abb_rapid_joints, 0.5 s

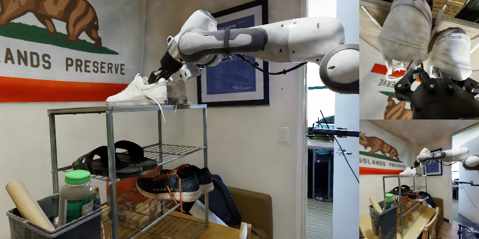R joints 4 12 -4 -75 1 137 -17, 783 2 698, 77 -1 -64, -17 96 -22, 38. Camera 130 694 621, 60 -80 -6, -80 -60 -2
MoveAbsJ [4.1,11.8,-4.5,-74.8,0.7,136.8,-17.4], vmax, fine, tool0;
g_MoveTo 38.3;

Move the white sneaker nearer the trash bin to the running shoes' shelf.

MoveAbsJ [4.5,11.6,-4.4,-76.4,-1.6,139.5,-14.7], vmax, fine, tool0;
g_MoveTo 0.0;
